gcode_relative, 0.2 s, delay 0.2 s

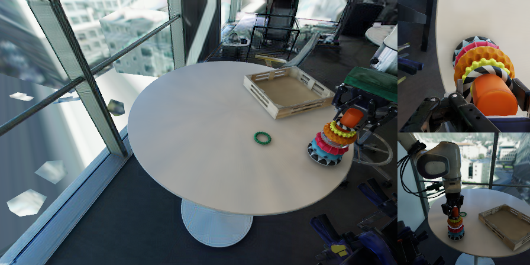R 432 -70 156, 1 2 -100, 97 24 1, 62. Camera 283 505 537, 61 -33 -72, -48 -88 0

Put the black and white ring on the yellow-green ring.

G91 G1 X0.2 Y0.0 Z0.6 A0.0 B0.0 C0.0 S22.0
